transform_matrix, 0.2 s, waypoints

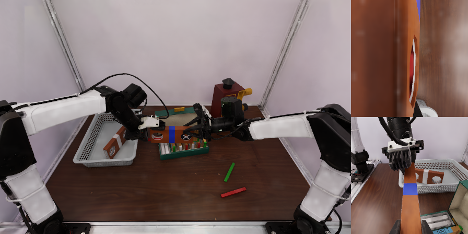R 298 -34 207, 1 98 -18, 100 0 0, 21. L 297 132 161, 17 -33 -93, -98 0 -18, 12. Camera -176 10 659, 77 0 -63, 0 -100 0
right matrix: -0.002 1.000 0.005 0.298 0.182 -0.005 0.983 -0.034 0.983 0.002 -0.182 0.207; gripper: 0.021
left matrix: -0.057 -0.984 0.168 0.297 -0.942 -0.003 -0.334 0.132 0.330 -0.178 -0.927 0.161; gripper: 0.012

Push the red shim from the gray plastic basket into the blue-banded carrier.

right matrix: -0.009 1.000 -0.009 0.293 0.174 0.010 0.985 -0.031 0.985 0.007 -0.174 0.208; gripper: 0.000
left matrix: -0.084 -0.984 0.159 0.293 -0.931 0.021 -0.365 0.119 0.356 -0.179 -0.917 0.161; gripper: 0.000
